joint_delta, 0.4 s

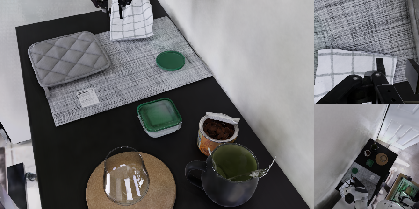R joints -7 25 25 -119 -17 143 -51, 565 182 114, 2 1 -100, -98 18 -2, 27. Camera 403 -628 621, 23 64 -73, 94 -34 0

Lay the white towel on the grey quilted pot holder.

R589563493603482438631501
